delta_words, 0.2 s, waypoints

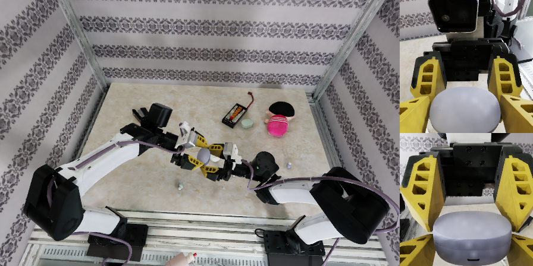R 22 621 330, -97 -8 24, 25 -4 97, 57. L 11 598 332, 92 33 -22, -24 2 -97, 58. Camera 837, 0 82 57, 100 -1 0

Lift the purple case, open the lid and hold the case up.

R left 1 down 6 near 2 tipnear 1 ccw 1 tipright 1 close 7 L right 1 down 1 near 4 tipaway 3 ccw 1 tipleft 15 close 4
